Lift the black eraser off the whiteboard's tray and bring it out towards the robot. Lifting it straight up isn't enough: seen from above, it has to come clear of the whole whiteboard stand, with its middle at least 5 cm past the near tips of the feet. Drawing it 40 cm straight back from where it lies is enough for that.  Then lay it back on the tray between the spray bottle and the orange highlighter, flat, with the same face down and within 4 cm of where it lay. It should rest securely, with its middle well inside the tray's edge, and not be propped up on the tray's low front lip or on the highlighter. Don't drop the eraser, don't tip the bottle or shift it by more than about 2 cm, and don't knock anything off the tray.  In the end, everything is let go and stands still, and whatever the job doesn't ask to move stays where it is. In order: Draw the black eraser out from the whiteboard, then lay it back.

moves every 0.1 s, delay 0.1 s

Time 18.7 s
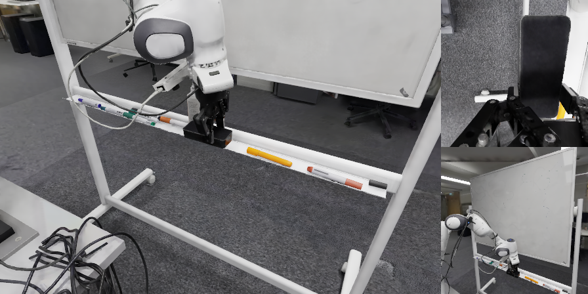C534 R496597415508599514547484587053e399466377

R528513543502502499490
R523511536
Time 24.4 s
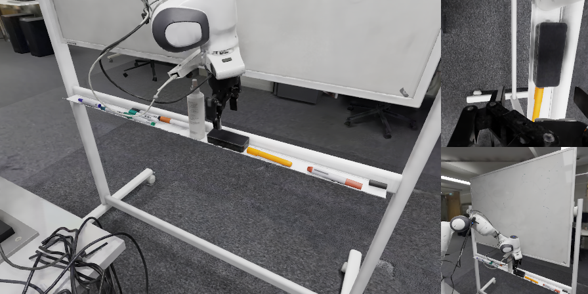C534 R502592426509598516548482586088e401468380

R503502501
R503502501
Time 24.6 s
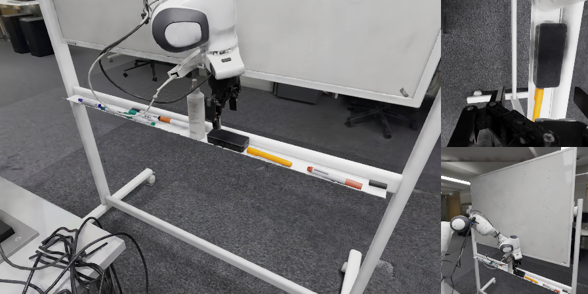C534 R502592426509598516549482586088e401468380

R503502500
R503502500
R503502501
R503502501
R503502501
R503501501
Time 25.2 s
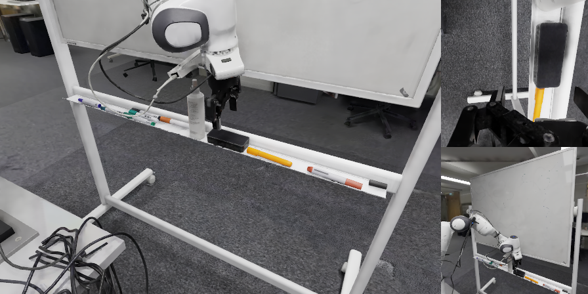C534 R502593426509598515549482585088e401468381

R503501501
R504500502
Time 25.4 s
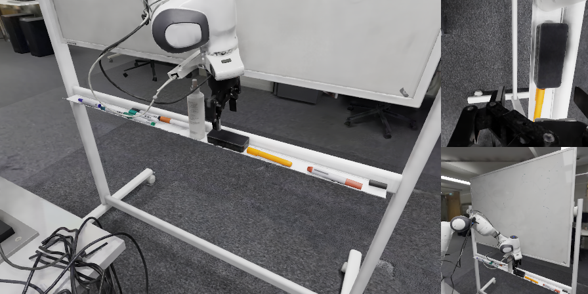C534 R502593426509598515549482585088e401469381

R504499502
R503499501
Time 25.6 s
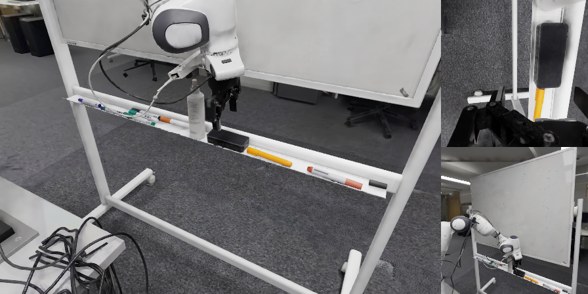C534 R502593426509598515549482585088e402469381

R502500501
hold
